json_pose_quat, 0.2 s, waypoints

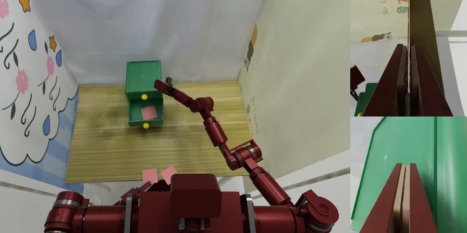R 651 130 232, 66 62 -41, 11 -63 -77, 0. L 179 174 1, 61 -79 0, 1 0 -100, 1. Camera -1 53 1313, 40 -1 -92, 0 -100 1
{"right": {"position": [0.651, 0.130, 0.232], "rotation": [0.418, -0.834, 0.106, -0.344], "gripper": 0.000}, "left": {"position": [0.179, 0.174, 0.001], "rotation": [0.229, -0.224, 0.669, -0.670], "gripper": 0.001}}

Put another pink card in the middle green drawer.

{"left": {"position": [0.178, 0.173, 0.035], "rotation": [0.222, -0.244, 0.676, -0.658], "gripper": 0.000}}
